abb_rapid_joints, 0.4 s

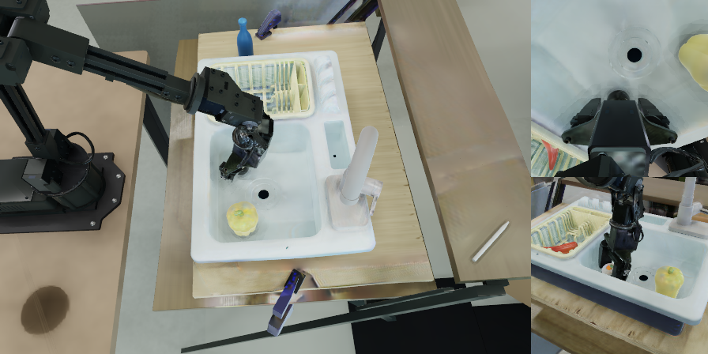R joints -3 14 16 6 70 30, 299 1 24, -19 13 -97, -59 -81 1, 51. Camera 347 -316 563, -1 47 -88, 100 -5 -3
MoveAbsJ [-2.9,14.1,15.5,6.4,70.0,29.7], vmax, fine, tool0;
g_MoveTo 50.6;

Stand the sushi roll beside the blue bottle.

MoveAbsJ [-3.1,14.7,15.9,6.9,69.3,29.6], vmax, fine, tool0;
g_MoveTo 45.2;
